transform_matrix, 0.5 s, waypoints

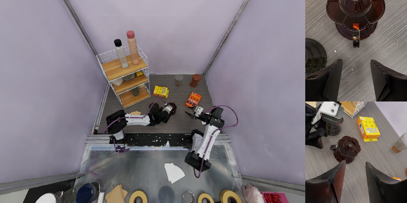R 172 -228 232, 61 76 -23, 77 -50 39, 39. L 194 -74 69, 61 -49 -62, -63 -78 -2, 50. Camera -155 16 951, 49 2 -87, 0 -100 -2
right matrix: -0.182 0.775 0.605 0.172 0.409 -0.500 0.763 -0.228 0.894 0.387 -0.226 0.232; gripper: 0.039
left matrix: 0.474 -0.631 0.614 0.194 -0.402 -0.775 -0.487 -0.074 0.783 -0.015 -0.621 0.069; gripper: 0.050

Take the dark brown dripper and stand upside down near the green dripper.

right matrix: -0.183 0.774 0.606 0.173 0.413 -0.499 0.762 -0.228 0.892 0.390 -0.228 0.231; gripper: 0.038
left matrix: 0.481 -0.616 0.624 0.192 -0.379 -0.788 -0.485 -0.070 0.791 -0.003 -0.612 0.133
